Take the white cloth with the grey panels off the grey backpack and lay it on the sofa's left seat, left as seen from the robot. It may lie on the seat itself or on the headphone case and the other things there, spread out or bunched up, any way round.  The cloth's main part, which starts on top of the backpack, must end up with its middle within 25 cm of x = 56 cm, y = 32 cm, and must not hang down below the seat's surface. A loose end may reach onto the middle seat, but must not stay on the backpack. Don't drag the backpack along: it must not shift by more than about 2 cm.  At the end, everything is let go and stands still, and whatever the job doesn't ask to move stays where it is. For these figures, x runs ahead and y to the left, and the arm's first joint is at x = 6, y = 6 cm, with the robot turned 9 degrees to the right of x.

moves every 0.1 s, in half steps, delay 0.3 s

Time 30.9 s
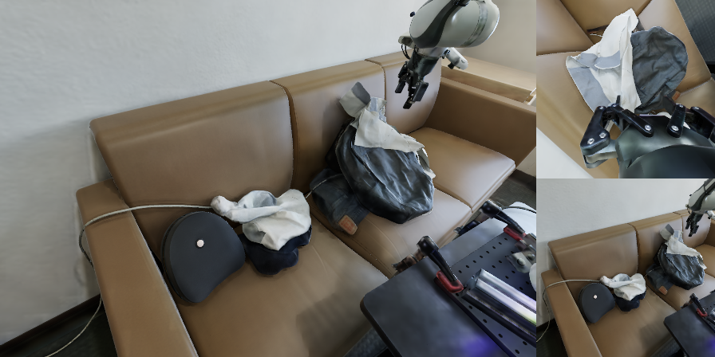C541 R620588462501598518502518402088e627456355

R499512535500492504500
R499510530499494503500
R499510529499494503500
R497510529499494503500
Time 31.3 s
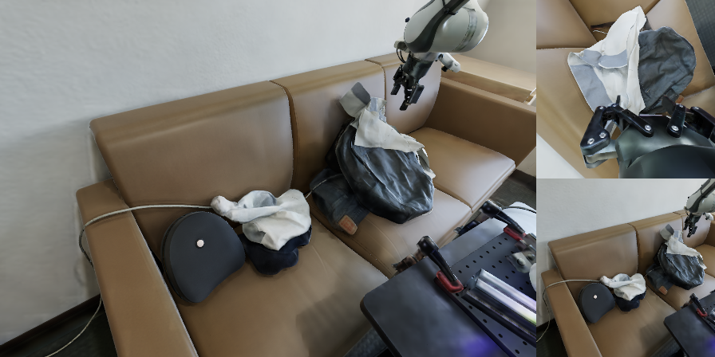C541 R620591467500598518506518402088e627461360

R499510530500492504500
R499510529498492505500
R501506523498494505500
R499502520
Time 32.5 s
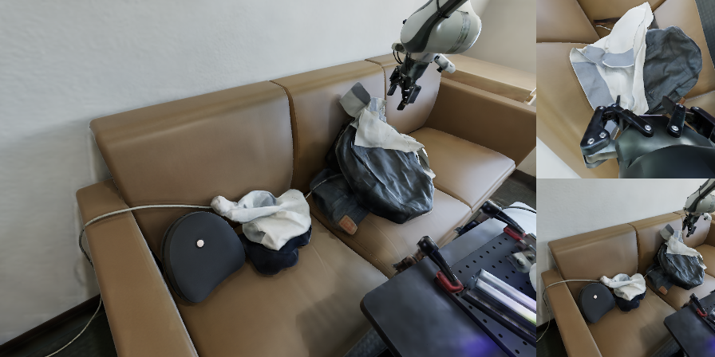C541 R620594473498599517510517402088e629465364

hold
hold
hold
R499528498
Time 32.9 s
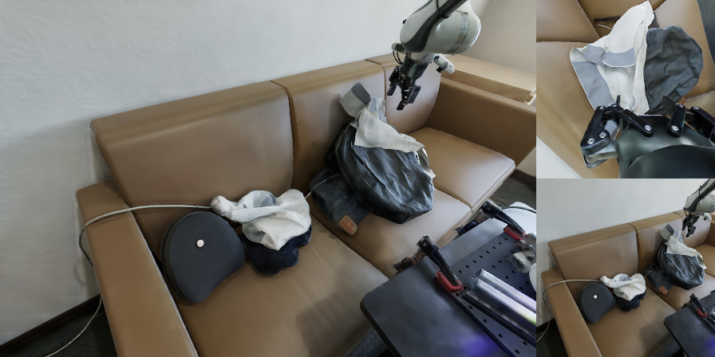C541 R620594473497599517511517402088e629466364

R497558499502502499500
R497564499
R496580506
R494586513
R495584519
R496582523504504500500
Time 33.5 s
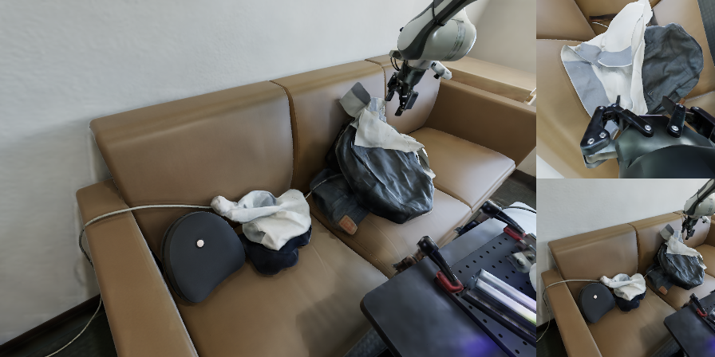C541 R620602471498599515511515402088e628470367

R498570527506504500500
R499560529506504500500
R498546527506504500500
R497538525506504500500
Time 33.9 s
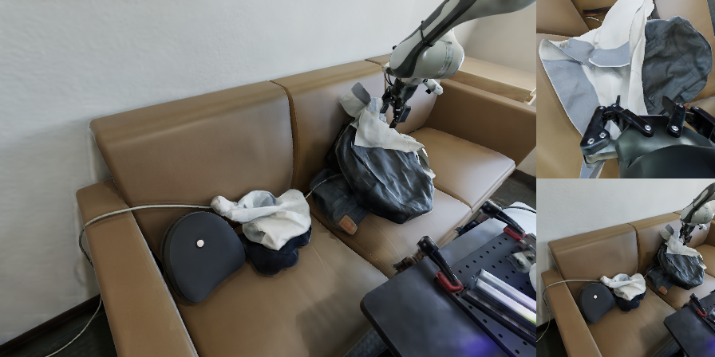C541 R619614471498599514511514402088e628477371

R497522520507504501460
R497512519507504501460
R498504516507504501460
R499500513506504500460
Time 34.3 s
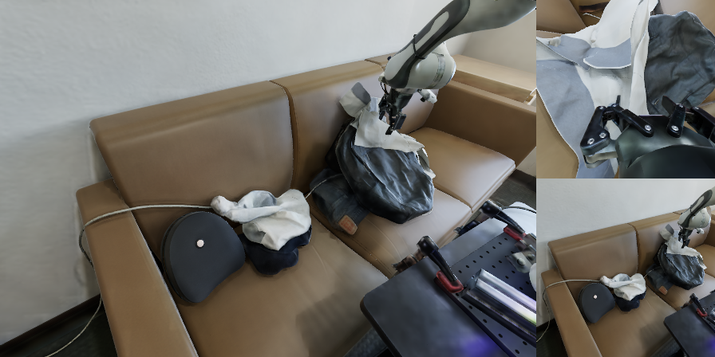C541 R619620473498599514511514402085e628482373

R498500512506504500460
R500500511506504500460
R499502507504504500460
R499502503502502499465
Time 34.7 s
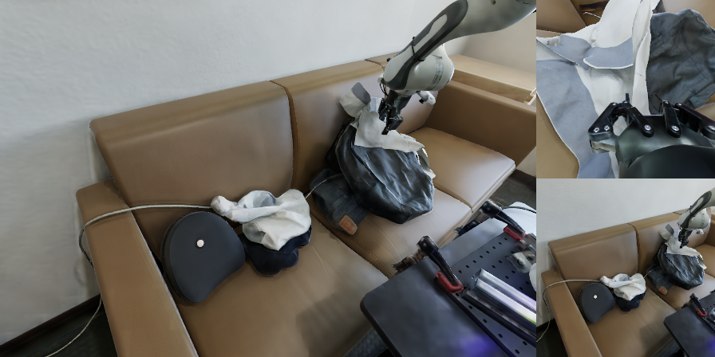C541 R619621474498599515511515402045e628484374

R501502502502502499472
R500502500502500499473
R500502500502500499473
R500502500502500499473
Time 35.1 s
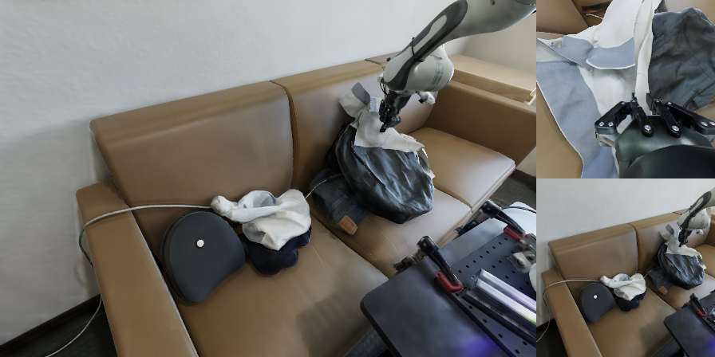C541 R619621474498599517509517402027e628484374

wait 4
R501482497
R500462496
R501432493
R502404488
R503370480
R506348465
R509334447495496498490
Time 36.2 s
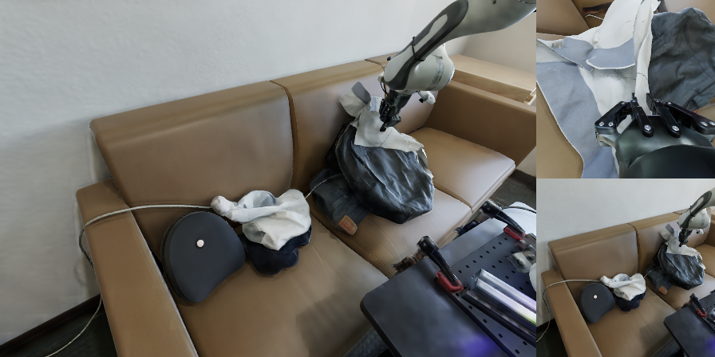C541 R619618476498598518508518402027e628481373

R510372444492496497490
R513370435492496497490
R515368425490498497490
R516356416490498497490
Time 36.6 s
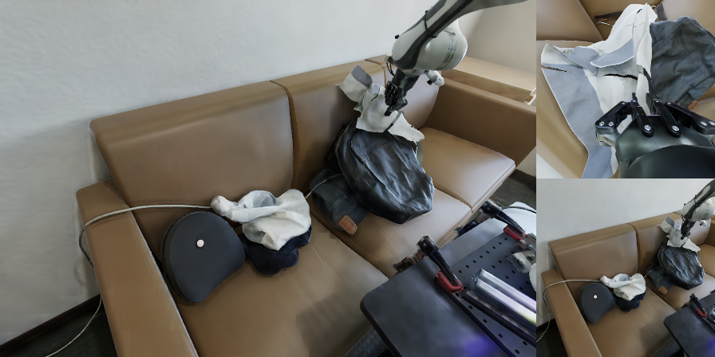C541 R618598476497598521508521403026e629470367

R519342406492498497490
R519378417492498497490
R520380410492498497490
R523382400492498497490
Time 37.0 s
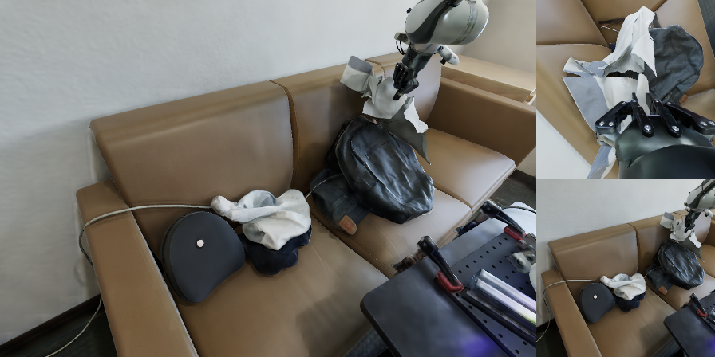C541 R618581471497598520509521403026e631458358

R524370393492500497490
R525358385492500497490
R523390402492500497490
R525390400492500497490
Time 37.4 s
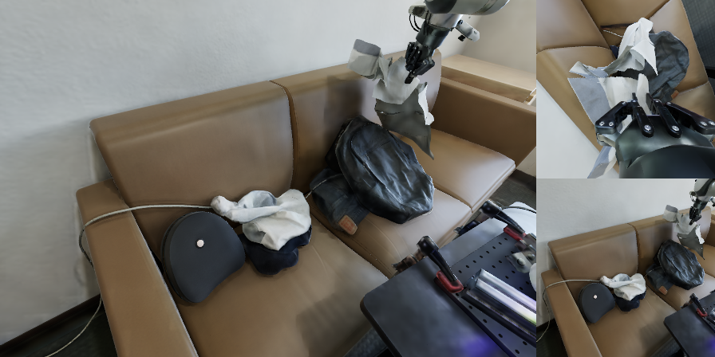C541 R619565464497598520509520403025e633448346

R523428418492500497490
R522456435494500496490
R519478449495498498490
R516492459495498498490
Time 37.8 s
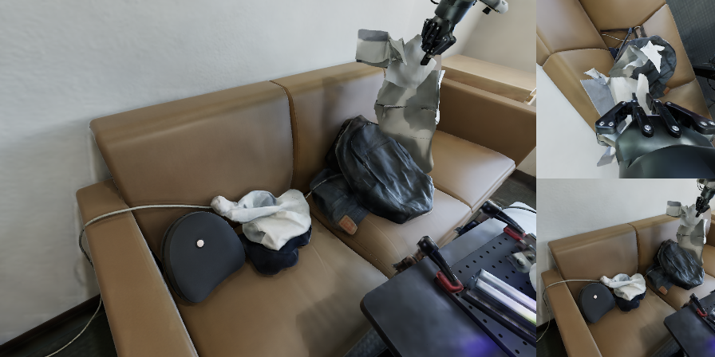C541 R620548456497598520509520402025e635441335

R516496464493498499490
R515494468495498498490
R513490473
R507488480
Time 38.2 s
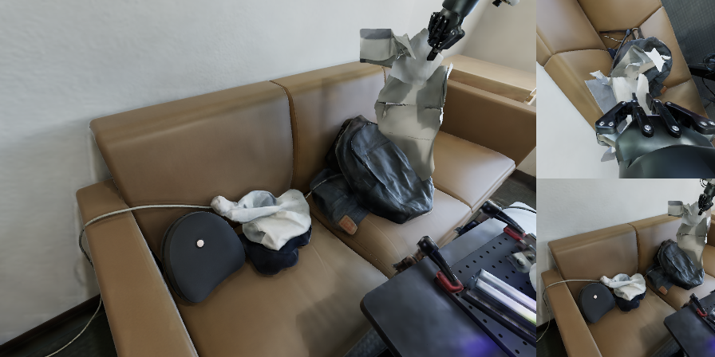C541 R621547453497598519509519402025e635439330

R501490487
R498496494
hold
R497504503
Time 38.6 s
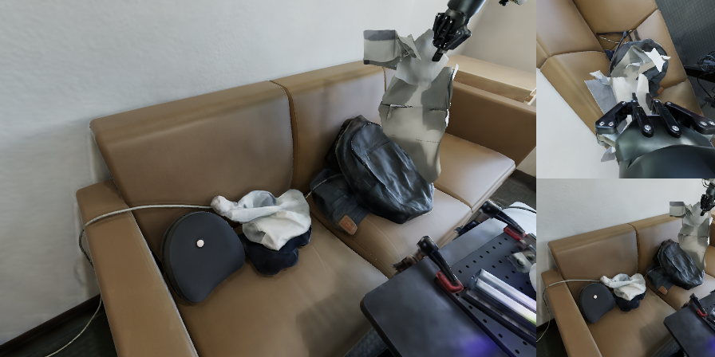C541 R623546449498598518508518402025e636438328

R498504505
R498504505
R499504507
R500504506
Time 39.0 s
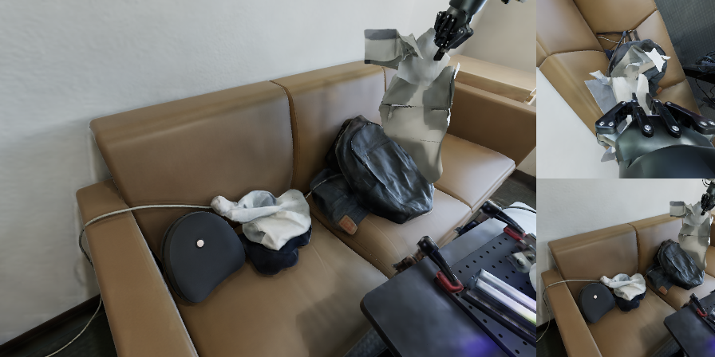C541 R623545449498598517510517402025e636437327

R500504506
R500504506
R499502507
R499500507
R499498507
R499498507
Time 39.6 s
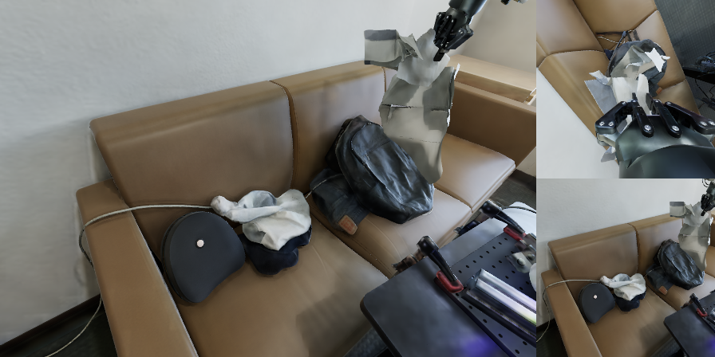C541 R623546448498599517510517402025e636437327

R499498507
R498498505
hold
hold
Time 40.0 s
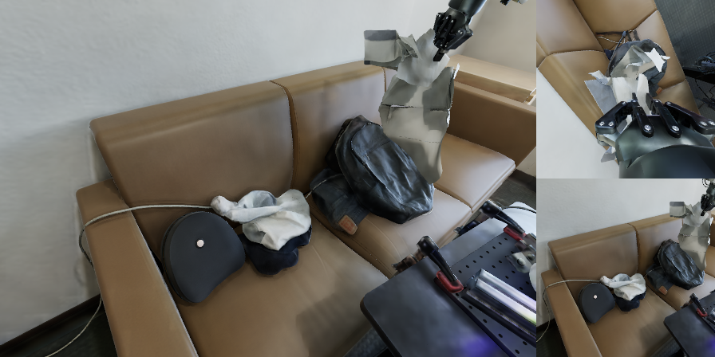C541 R623546449498599517510517402025e636438328

hold
hold
hold
R483506474502496495490
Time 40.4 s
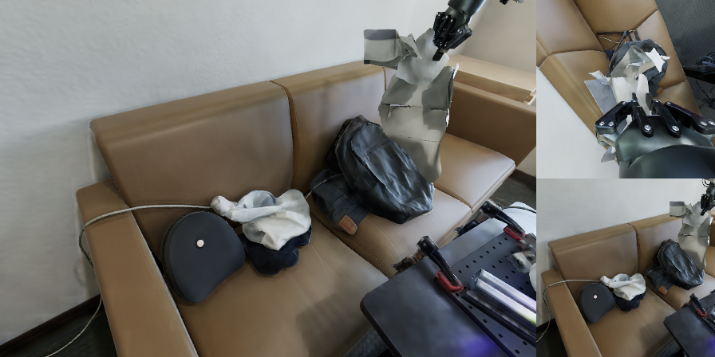C541 R623546449498598517510517402025e636438328

R467512451504490488490
R470512452504490488490
R463512433507490486490
R460508421509488486490
R461508412511488485490
R455508404511486485490
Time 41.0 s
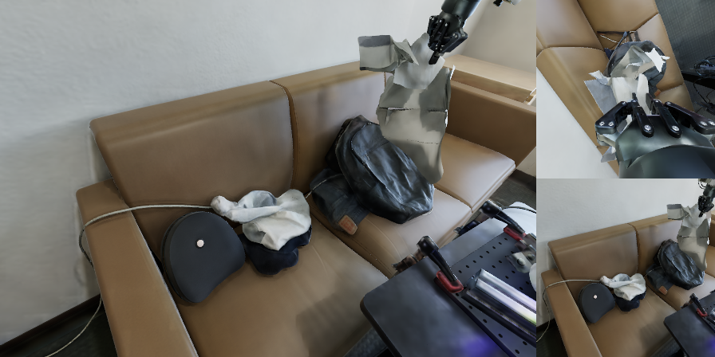C541 R618548446503598518517517403025e635437326

R454510400512486482490
R454510396512484482490
R467506416510490487490
R468506416510490487490
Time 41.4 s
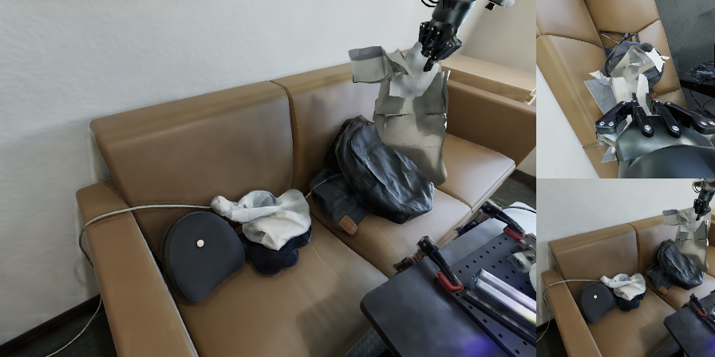C541 R611551436510597521528518406025e634435320

R469508418512488487490
R462510410513486484490
R469508422512490487490
R468510420512488487490
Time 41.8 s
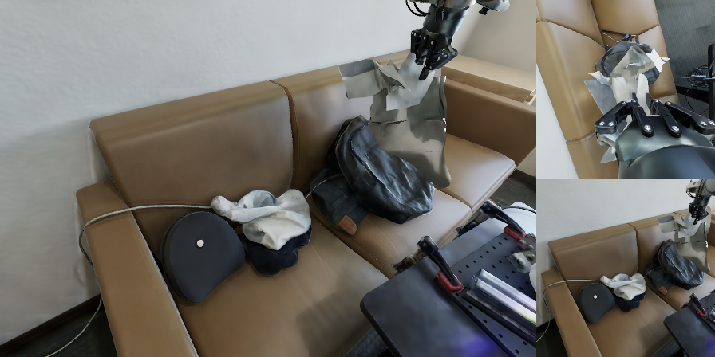C541 R604553426516595526537518409025e634434314

R468512420511486485490
R465516413512484482490
R475514426510490487490
R476516423511488485490
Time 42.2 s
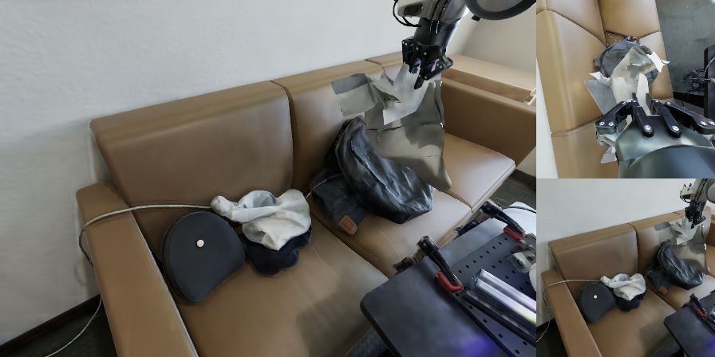C541 R597555416521593531546518413025e634433309

R478518425512488482490
R474522418513486480490
R483516429510490483490
R483520431512492482490
